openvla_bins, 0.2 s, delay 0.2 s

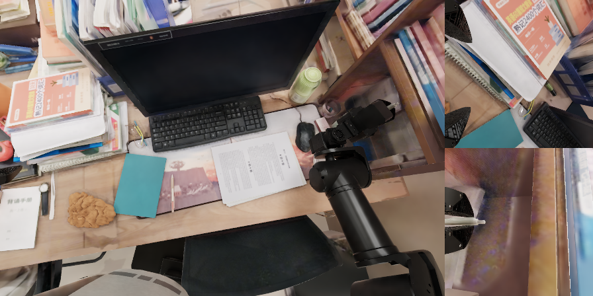R 489 -119 609, 87 -40 27, 46 86 -22, 11. L -561 23 555, 31 -23 92, 84 52 -15, 92. Camera 780, 1 -25 -97

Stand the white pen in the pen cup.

127 134 147 128 128 128 0 128 128 128 128 128 128 255
